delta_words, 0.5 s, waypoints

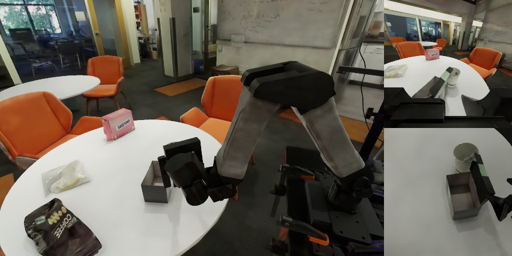R -52 426 496, -32 14 94, 94 -6 33, 74. Camera 573, -1 49 87, 100 3 0

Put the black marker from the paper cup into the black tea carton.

R right 22 up 4 near 2 tipnear 1 tipleft 3
